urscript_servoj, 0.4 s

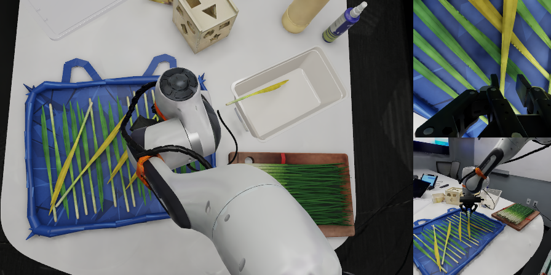R joints 9 37 7 -106 -8 144 56, 613 174 42, -1 0 -100, 59 80 0, 27. Camera 435 198 853, 17 -15 -97, -1 -99 15
servoj([0.1510, 0.6491, 0.1290, -1.8571, -0.1341, 2.5135, 0.9845])
rq_move(178)

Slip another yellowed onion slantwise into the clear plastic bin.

servoj([0.1520, 0.6529, 0.1273, -1.8535, -0.1350, 2.5135, 0.9862])
rq_move(180)
